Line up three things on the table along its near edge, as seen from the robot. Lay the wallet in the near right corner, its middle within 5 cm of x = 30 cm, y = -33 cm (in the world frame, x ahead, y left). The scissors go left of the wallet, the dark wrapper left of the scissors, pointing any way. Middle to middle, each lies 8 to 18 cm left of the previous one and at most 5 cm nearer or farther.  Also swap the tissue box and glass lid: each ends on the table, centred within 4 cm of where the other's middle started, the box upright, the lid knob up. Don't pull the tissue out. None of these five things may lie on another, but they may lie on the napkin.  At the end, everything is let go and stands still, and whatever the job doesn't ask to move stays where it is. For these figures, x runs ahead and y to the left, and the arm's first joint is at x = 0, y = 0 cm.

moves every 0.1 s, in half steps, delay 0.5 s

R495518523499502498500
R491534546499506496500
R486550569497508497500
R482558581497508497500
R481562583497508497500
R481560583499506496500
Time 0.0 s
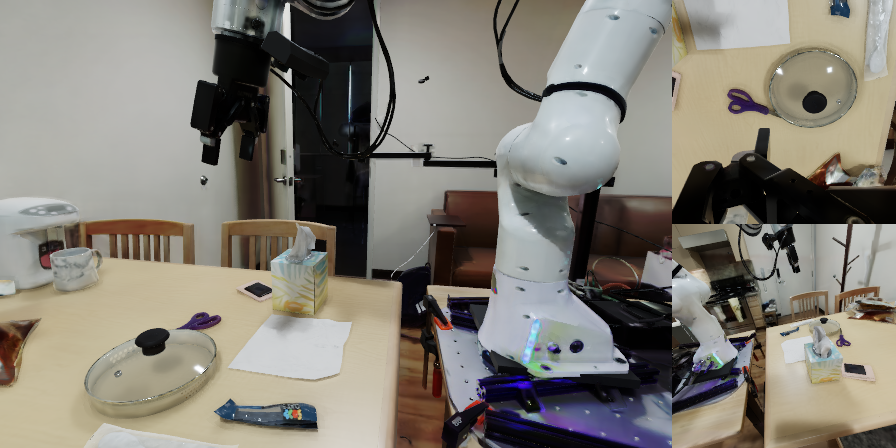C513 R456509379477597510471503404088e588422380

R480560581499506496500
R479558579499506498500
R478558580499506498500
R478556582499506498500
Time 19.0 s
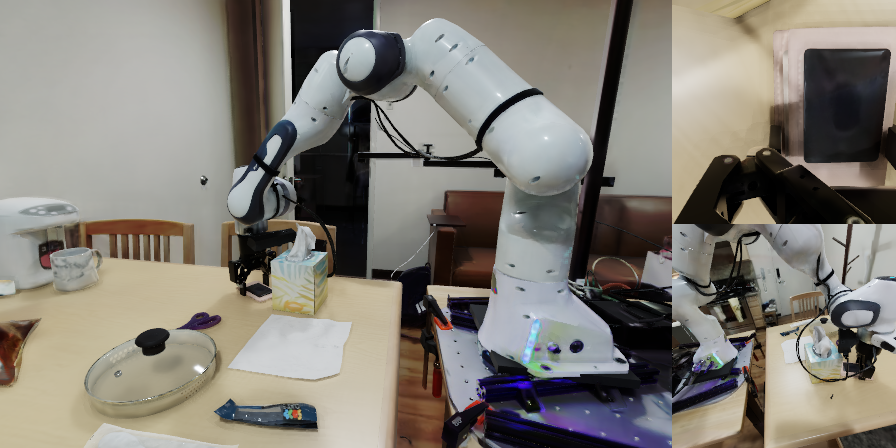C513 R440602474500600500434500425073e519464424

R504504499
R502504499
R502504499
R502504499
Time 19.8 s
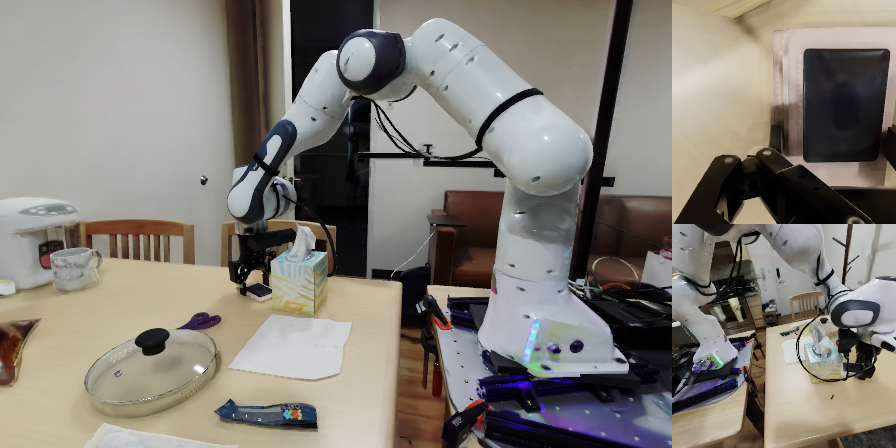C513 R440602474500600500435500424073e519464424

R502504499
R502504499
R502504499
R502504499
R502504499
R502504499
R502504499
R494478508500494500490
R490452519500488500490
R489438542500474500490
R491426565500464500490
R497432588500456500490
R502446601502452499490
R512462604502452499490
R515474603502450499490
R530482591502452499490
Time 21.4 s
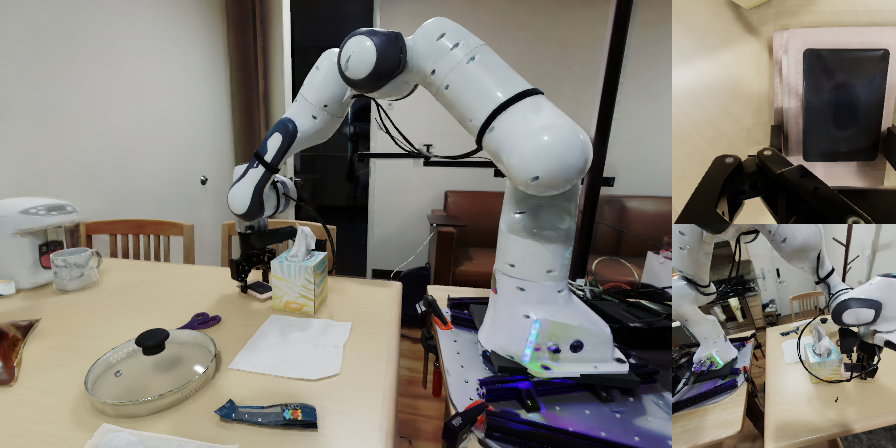C513 R440598476500600500443500418072e520463426

R541486581502454499490
R558488560501468497490
R569486544501482497490
R578484521504490499490
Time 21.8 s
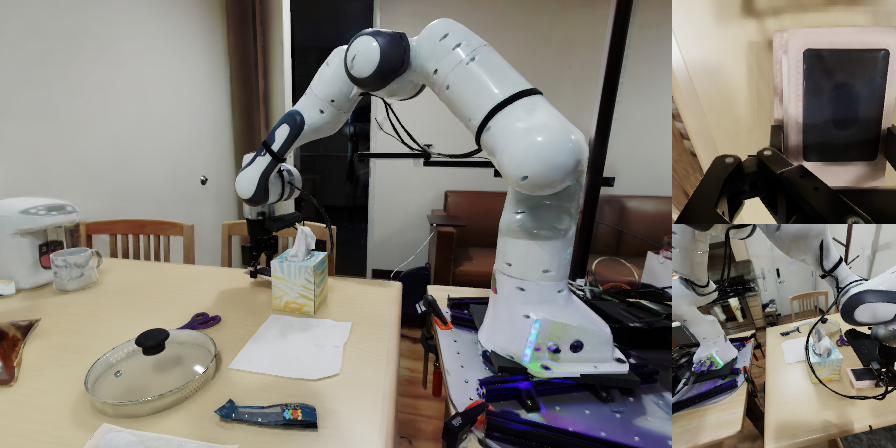C513 R444593489499600499464499407072e524462431

R583476507504494501490
R585470495504496501490
R589466487504498501490
R590464485507498502490
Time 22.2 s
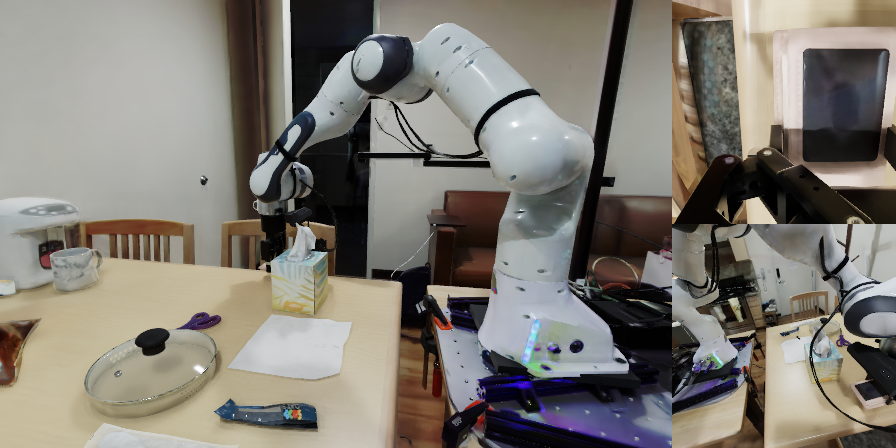C513 R453594499500600498481498402072e529462436

R590466485507498502490
R592466484507498502490
R590468485507498502490
R590468485507498502490
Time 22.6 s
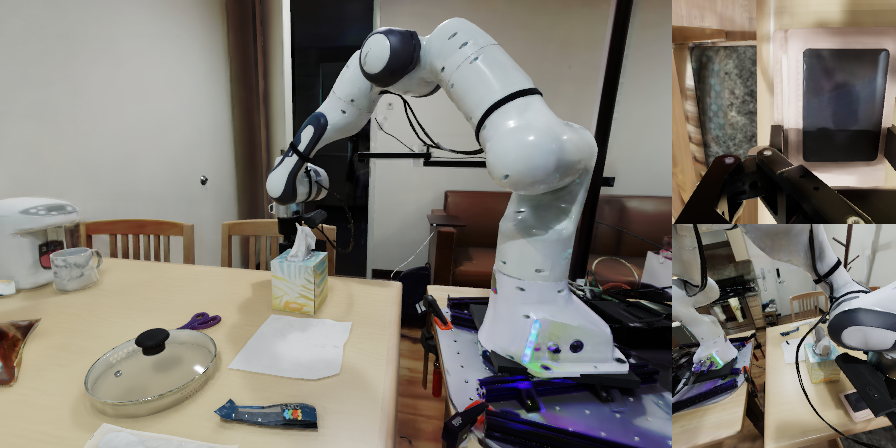C513 R466596498501600497483497402072e534458437

R588468486507496502490
R588468484507496502490
R586468484507498502490
R584468481507498502490
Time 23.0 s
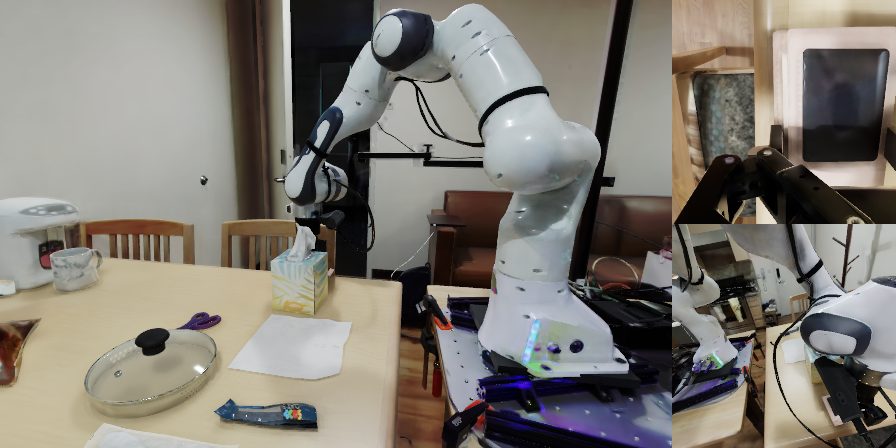C513 R480595494501600497482498402072e540451435

R582470479507498502490
R580470474507498502490
R577472471507498502490
R550470484508498504490
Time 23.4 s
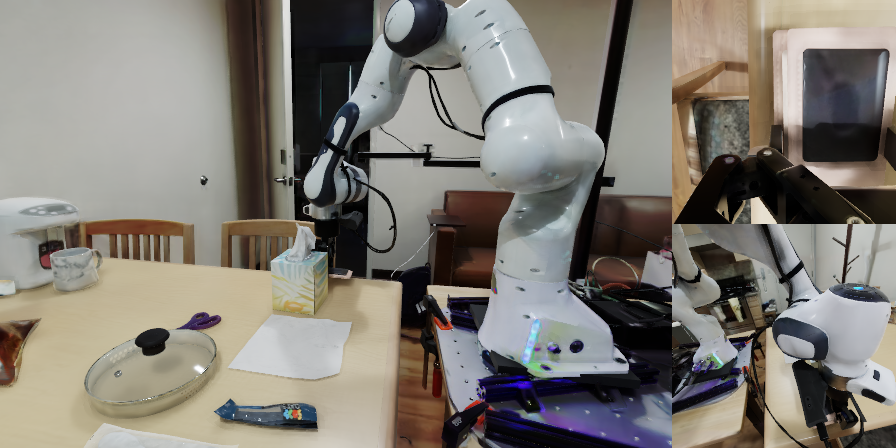C513 R494595490501600497483497402072e546445433

R543478489508498504490
R536486494508498504490
R532492495507498502490
R520490503507498502490
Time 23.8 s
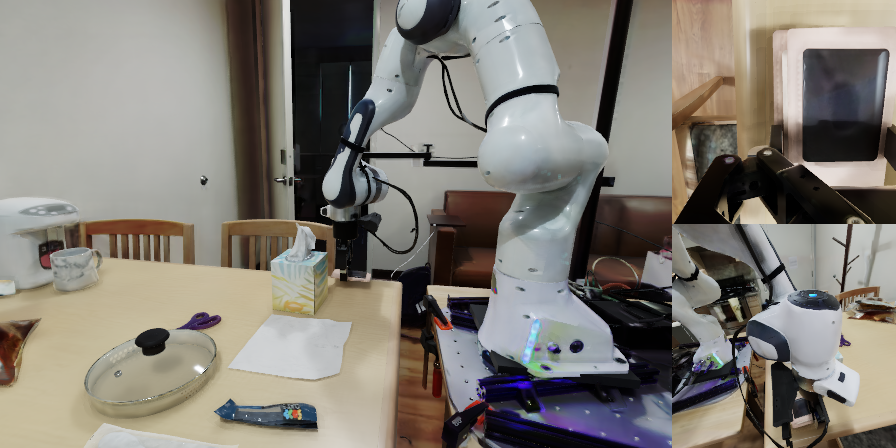C513 R508596484501600497483497402072e551440430

R509496514507498502490
R499498522508498504490
R495502527508498504490
R494506530507498502490
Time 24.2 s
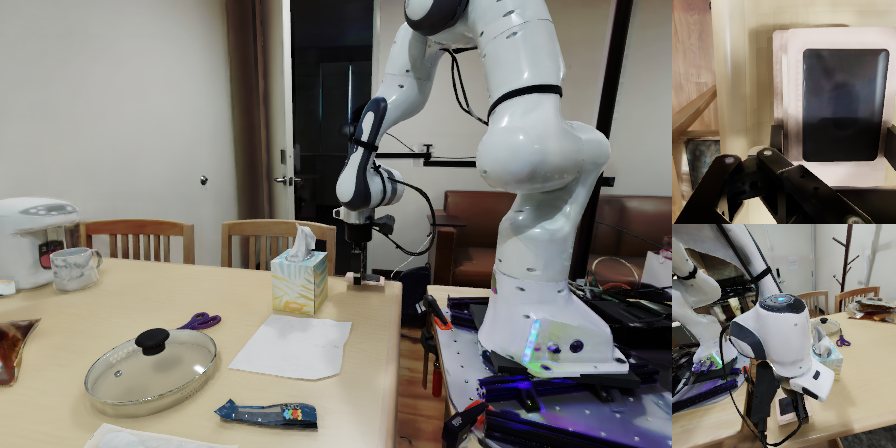C513 R516596478501600497483497402072e554438428

R492510531505498502490
R490514531505498502490
R490514531507498502490
R488514532507498502490
